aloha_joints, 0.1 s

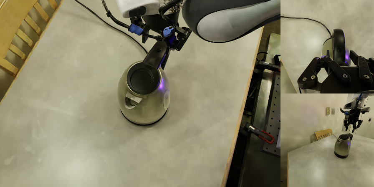R joints 0 1 9 -127 -1 129 -74, 528 75 251, 0 -1 -100, -99 15 0, 62. Camera 445 410 803, 13 -34 -93, -93 -36 0
[-0.007, 0.019, 0.155, -2.214, -0.015, 2.253, -1.296, 0.70]

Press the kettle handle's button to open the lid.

[-0.014, 0.010, 0.152, -2.226, 0.018, 2.257, -1.346, 0.70]
